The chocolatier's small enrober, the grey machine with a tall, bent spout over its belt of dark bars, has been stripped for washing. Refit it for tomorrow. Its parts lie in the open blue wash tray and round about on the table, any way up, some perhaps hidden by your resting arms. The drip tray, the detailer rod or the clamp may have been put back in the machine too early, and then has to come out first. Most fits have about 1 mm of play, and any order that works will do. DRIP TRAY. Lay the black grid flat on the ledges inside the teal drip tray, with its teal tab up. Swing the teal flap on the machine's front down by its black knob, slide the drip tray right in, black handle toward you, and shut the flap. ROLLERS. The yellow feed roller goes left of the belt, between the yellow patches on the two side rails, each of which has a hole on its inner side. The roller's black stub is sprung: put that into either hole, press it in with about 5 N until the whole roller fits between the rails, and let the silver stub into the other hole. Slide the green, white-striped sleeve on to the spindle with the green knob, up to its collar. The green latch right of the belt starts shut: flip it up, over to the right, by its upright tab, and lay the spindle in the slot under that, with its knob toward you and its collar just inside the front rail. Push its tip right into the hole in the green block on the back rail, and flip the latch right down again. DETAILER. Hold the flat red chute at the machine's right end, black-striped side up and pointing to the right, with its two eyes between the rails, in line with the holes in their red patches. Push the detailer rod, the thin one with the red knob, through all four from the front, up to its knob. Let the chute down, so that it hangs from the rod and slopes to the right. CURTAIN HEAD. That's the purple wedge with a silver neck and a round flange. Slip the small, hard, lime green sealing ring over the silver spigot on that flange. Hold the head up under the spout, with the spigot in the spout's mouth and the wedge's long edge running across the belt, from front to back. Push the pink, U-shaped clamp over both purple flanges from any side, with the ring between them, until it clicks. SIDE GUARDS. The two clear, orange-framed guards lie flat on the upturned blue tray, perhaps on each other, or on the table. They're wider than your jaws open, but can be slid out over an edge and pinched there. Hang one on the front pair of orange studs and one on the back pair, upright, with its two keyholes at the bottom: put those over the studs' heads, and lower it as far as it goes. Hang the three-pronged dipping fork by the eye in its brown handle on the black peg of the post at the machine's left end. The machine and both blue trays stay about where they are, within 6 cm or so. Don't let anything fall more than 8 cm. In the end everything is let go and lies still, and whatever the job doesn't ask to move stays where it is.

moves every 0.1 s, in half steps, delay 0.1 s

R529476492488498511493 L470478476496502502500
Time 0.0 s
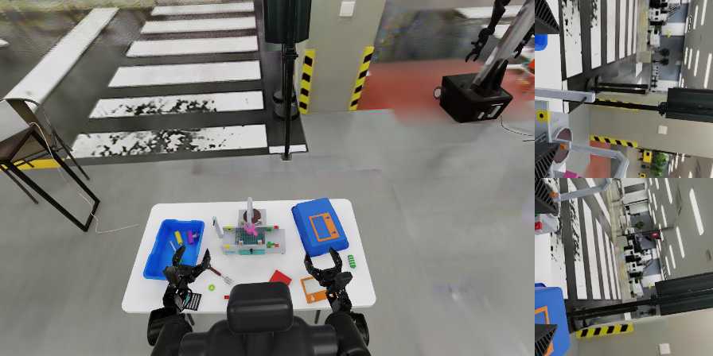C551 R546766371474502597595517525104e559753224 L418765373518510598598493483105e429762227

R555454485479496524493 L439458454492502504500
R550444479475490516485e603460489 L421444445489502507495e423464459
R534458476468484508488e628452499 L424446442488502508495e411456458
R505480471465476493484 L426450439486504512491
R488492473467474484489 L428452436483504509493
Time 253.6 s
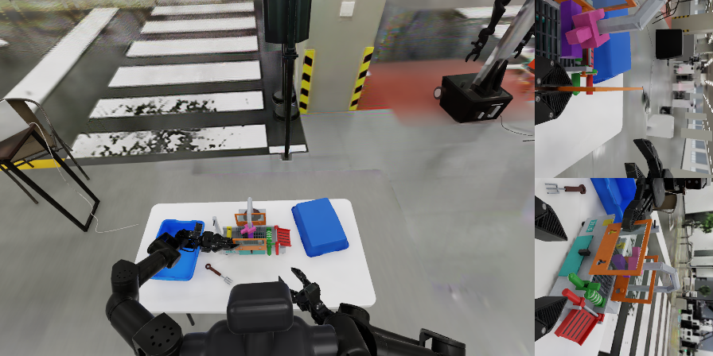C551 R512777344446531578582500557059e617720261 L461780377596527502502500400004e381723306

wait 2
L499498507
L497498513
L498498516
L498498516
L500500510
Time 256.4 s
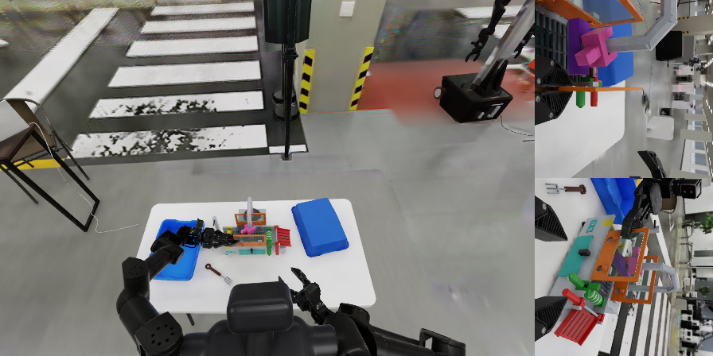C551 R512777344446531578582500557059e617720261 L460783383596527502503499400004e387727311

L500500500500500500514
L500500500500500500514
L500500500500500500512
L500502500500500500505
hold
hold
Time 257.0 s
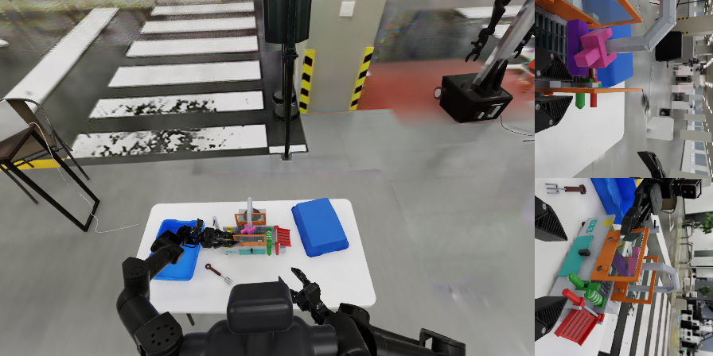C551 R512777344446531578582500557059e617720261 L460783383596527503503500400016e386727310

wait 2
L477494497
L458488498
L462492503
L470492502
L472492500
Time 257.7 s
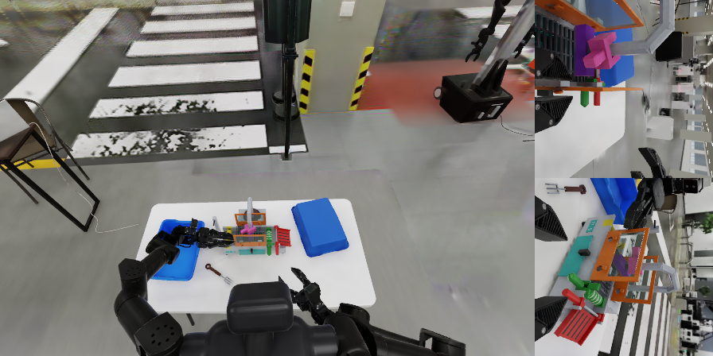C551 R512777344446531578582500557059e617720261 L454782382596526502502499400016e385726309

L469492504
L476494501
L482494501
L483494502
L483494502
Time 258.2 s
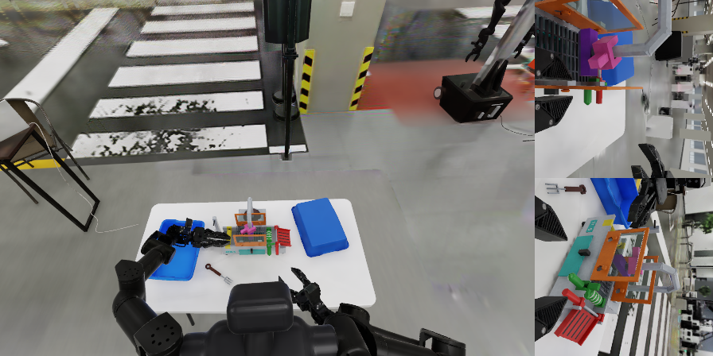C551 R512777344446531578582500557059e617720261 L449780382596527502502499400016e384725309

L482494501
L482494501
L489496501
L495498503
hold
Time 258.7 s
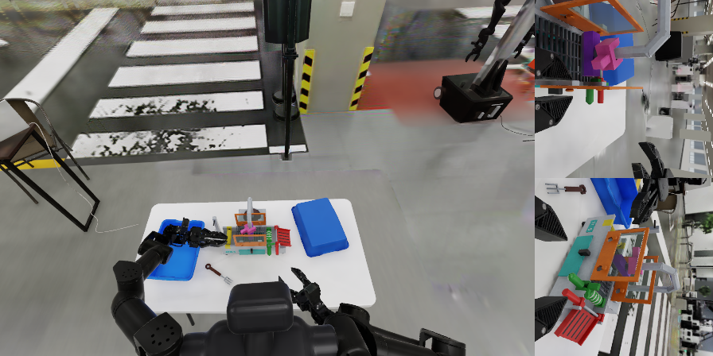C551 R512777344446531578582500557059e617720261 L446780382596527502503499400016e383725308

hold
hold
hold
L485520490509508520505
L468542480516514541505
L456546478517518549508
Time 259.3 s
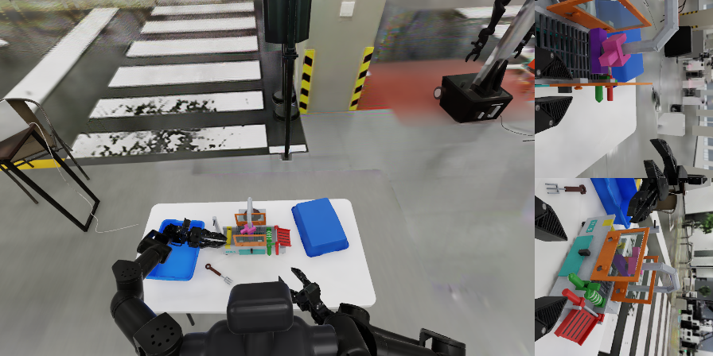C551 R512777344446531578582500557059e617720261 L442786380589545499495507400020e381721308

L456546475516520548506
L459546478516522548509
L457548476514522547506
L460544476512524546509
L457546474511526547506
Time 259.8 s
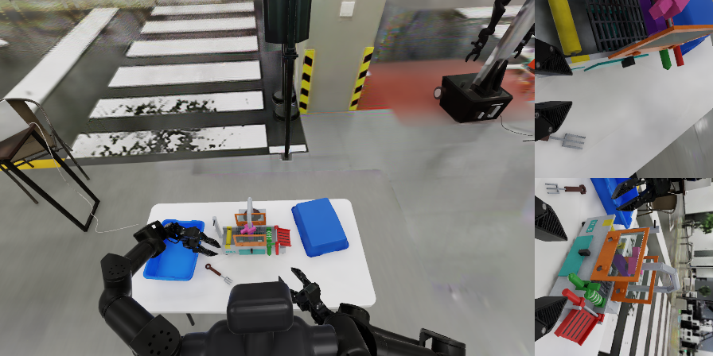C551 R512777344446531578582500557059e617720261 L432798374564576491473512405030e378713308

L460544476510528546507e496486499
L460544476508530545500e499492502
L463546476506530543500
L461548475504530544500
L481526485501518524500
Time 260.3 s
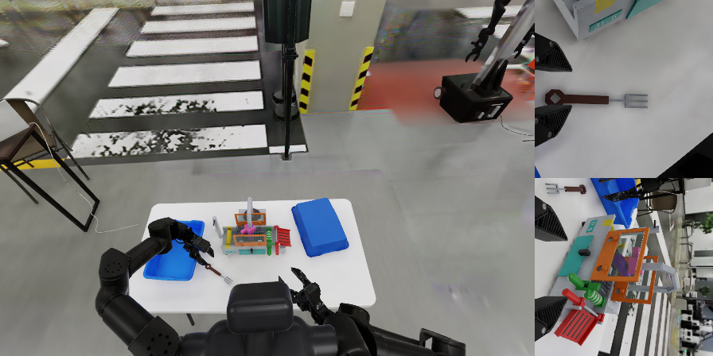C551 R512777344446531578582500557059e617720261 L421811367522596485444500417037e377709309

L497506495501504506500
L494500501
L496502499
hold
hold
